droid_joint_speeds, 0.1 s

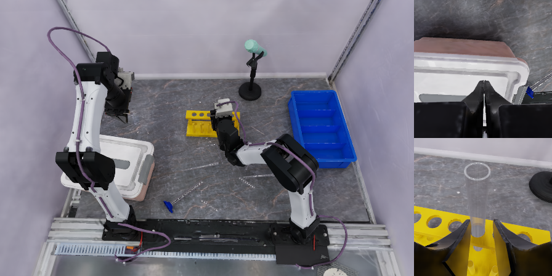R joints 42 115 58 52 33 1, 450 -14 129, 98 17 -8, 18 -98 1, 28. L joints 1 105 119 -91 1 5, 335 311 247, 24 -1 -97, -7 -100 0, 0. Camera -154 -13 967, 50 4 -87, 3 -100 -4

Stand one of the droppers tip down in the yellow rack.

[0.12, -0.40, -0.20, -0.26, 0.12, 0.02, 0.68, 0.00, 0.00, 0.00, 0.00, 0.00, 0.00, 1.00]
